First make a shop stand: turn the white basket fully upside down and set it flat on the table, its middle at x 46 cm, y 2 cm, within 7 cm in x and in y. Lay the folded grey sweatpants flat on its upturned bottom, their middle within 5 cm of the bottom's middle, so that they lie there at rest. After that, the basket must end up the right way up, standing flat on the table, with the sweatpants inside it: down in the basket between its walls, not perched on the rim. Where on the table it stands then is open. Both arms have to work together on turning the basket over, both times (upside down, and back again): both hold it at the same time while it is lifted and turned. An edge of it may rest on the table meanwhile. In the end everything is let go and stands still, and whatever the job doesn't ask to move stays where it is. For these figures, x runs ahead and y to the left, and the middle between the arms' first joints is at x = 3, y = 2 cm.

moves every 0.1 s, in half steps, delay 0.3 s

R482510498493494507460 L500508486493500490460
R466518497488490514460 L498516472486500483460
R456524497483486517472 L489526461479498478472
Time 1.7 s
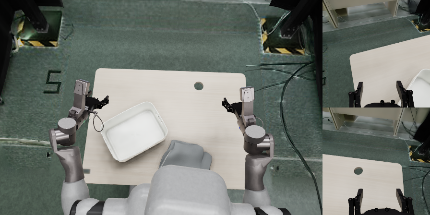C570 R579767352495559581600497509070e587760226 L436769356526559576595498469071e430758231

R445530495479484522490 L489530454476500473491
R442530497477482523500 L489532449475500471500
R446532497476482522500e593468542 L486532449475498471500
R447536494475480520500e577468546 L487534450475498471500
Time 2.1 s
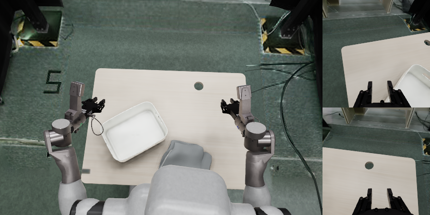C570 R568772350478566572597513519030e591759230 L437773349537564568593478470030e428757229

R448538495477480519500 L487534450473498472500
R447534498478482521500 L487534448473500472500
R443532496477482523500 L487544436468502471500e411432465
R446532497476482522500 L482550437467500474500e434442476
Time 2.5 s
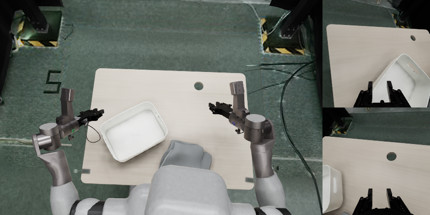C570 R556779349457571556590533528029e602755238 L436778340551564558585454475030e421753226

R445534495476482522500e524476551 L487542443472500474500
R444534498478482521500 L489540446473500472500
R443536496478482521500 L492538447472500471500
R440532498481484521500 L497540451474500474500e462460502
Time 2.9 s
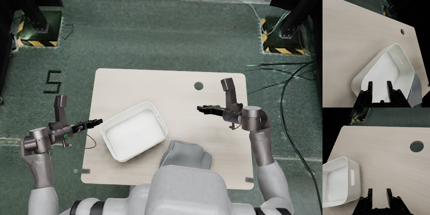C570 R544784347440570539580551532029e605752247 L434784330564562546574434485030e408743221

R438532500482486520500e503474559 L503540456475500476500e466462507
R454524498486490512500e507474549 L505534465481500484500
R462530498487488509500 L507530468482500486500
R450528499486488515500 L512528469482502481500e478476518
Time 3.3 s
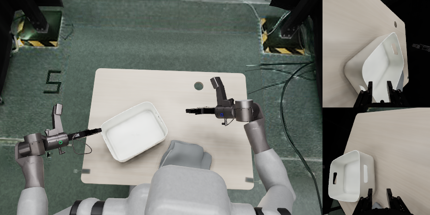C570 R529792346423561518563571532029e606748258 L434791320578552534556417499030e401736222

R450528499486490512500 L512528472483502483500e475472523
R471514501493494507500 L502522482490500493500
R477512502495496506500e495482531 L505516487493500493500
R474514501495494506500e494480533 L508512487492500489500e484482519
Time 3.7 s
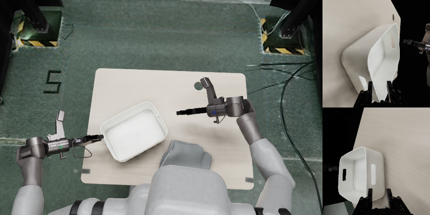C570 R520797344417555505554579529029e604745267 L436796314584546528546411509030e397732224

R479518498492494503500 L505516487491500491500e481476521
R481510501495496503500 L501518484492502496500
R483508500496496505500 L505510489494502495500
R486508500 L503508493497500495500
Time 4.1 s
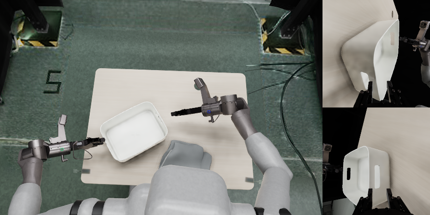C570 R515800344414552500550582527029e601743273 L437799312587542526540409514030e395730227

R491506501498498501500 L500506497e486480515
R490504500497498502500e498486518 L501506494496500498500e484476519
R488504501497498502500e497484520 L499510488494502499500
R493510500498496501500 L503508493495500496500
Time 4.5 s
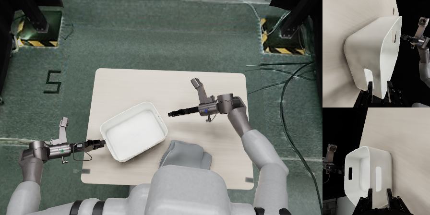C570 R512801344413549497547584526029e598742276 L438800310589539526536408516030e394728229

R491506501 L502506496
R496504501 L503504498e494490512
Le494488512
L498504497
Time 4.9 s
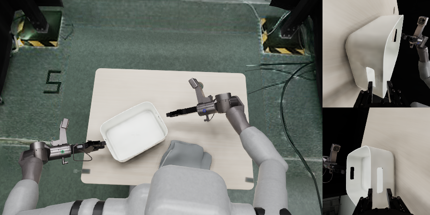C570 R510802344412547494545586526029e597740278 L438801309589538524535408519030e392726231

hold
hold
hold
R487500499498500504500 L505500504499502498500
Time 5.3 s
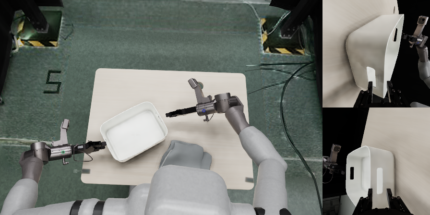C570 R510802344412547494544586526029e596740279 L439802309589538524534408519030e391725232

R476500497495502506500 L509502506
R464500494496502508500 L516504508499502498500
R464502494496502508500 L518506504e499498516
R477502495496500505500 L512504504e494490516
R480504497 L509506499
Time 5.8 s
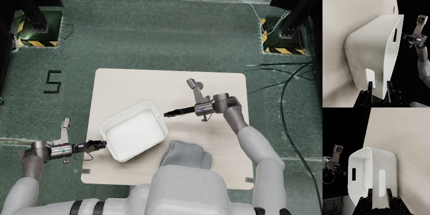C570 R505802343410544494542588524029e594741279 L440802310590538522534408519030e392725233

R480508499 L511506502
R482506498498500501500 L514504502
R487506499 L513502501
R487506499 L510502500e496492512
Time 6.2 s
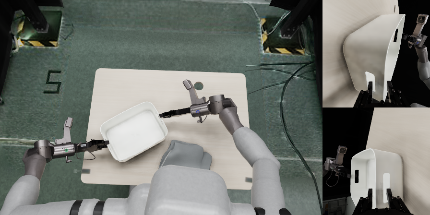C570 R501803343409542494539589522029e591742280 L442803310590538522534408519030e391725235

R486504498 L508502501e493490515
R487506499e496494508 L506504498
R493506500e500492507 L506502501
R496506498 L506500501
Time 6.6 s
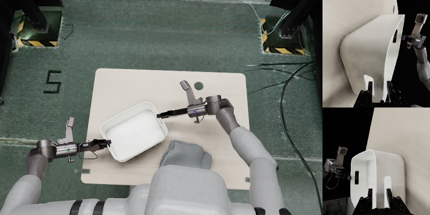C570 R498804342409541494539589522029e588742280 L444804311590538522534408519030e391725236

R493504500 L506502501
R493502500 L504502499
Le497494510
Le497494510
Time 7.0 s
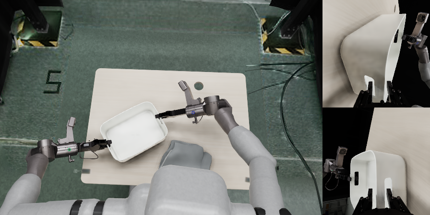C570 R497805342409541494539589522029e588741281 L444804311590538522534408519030e391724237

hold
hold
hold
hold
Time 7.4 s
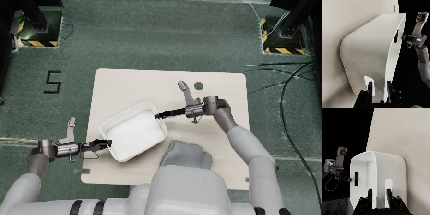C570 R496805342409541494539589522029e587741282 L445804311590538522534408519030e391724237

R500500500500500500480 L502500499502500499480
R500500500500500500480 L501498502502502499480
R500500500500500500488 L498500501500502500488
R500500500500500500492 L500500500500500500491
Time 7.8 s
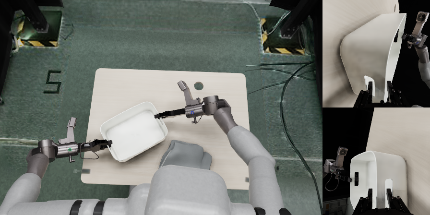C570 R496805342409541494539589522022e587741282 L445804311590537522533408519022e391724237

R500500500500500500491 L500500500500500500491
R500500500501500502491 L500498500500500500491
R503478500514494502490 L502478503515506504490
R506458501528488502490 L503456505530512508490
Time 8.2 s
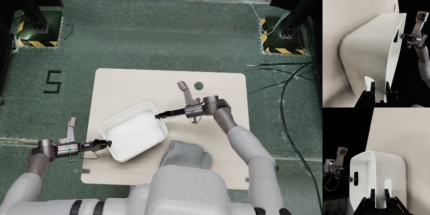C570 R496805342409542493539589522019e587741282 L445804311590537522534408519019e390723238

R512454499534488503490 L507450507536516506490
R517460500531490502490 L512454506536516506490
R523468498528490502490 L517460510536514506490
R526470499528492502490 L518462514536516506490
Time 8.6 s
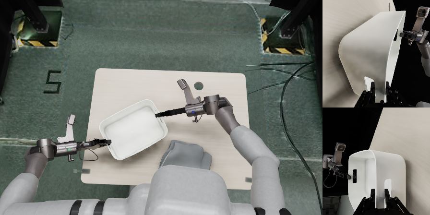C570 R496799343409541495536586536019e591740281 L445799312590538522538408504020e389719237

R530474501527494503490 L522468517536516506490
R533478501527494503490 L522472521536514506490
R536486502527496503490 L525476524536514506490
R537490501526496502490 L527482528538514505490
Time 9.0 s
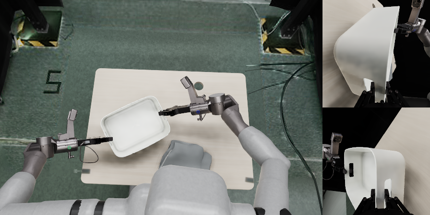C570 R501791344408539499531576558018e600738278 L449791315590537522542414472020e387715237

R540496501526496502490 L531486530538512505490
R541498503526498502490 L532488531538512505490
R544502500526498502490 L533490533538514505490
R544504500527498500490 L534492535537512503490
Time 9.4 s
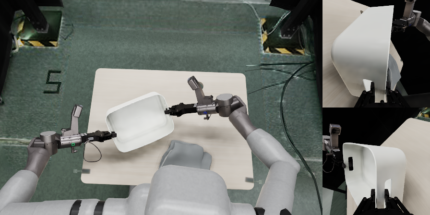C570 R508788345407537504528563573018e607737275 L454788319591535523542427447020e388718238

R546506502527500500490 L535496536537512503490
R546508499527498500490e519506472 L537500538538512505490
R546512499529498499490e515508472 L538502539540510504490
R546514502530500501490 L537504542540510504490
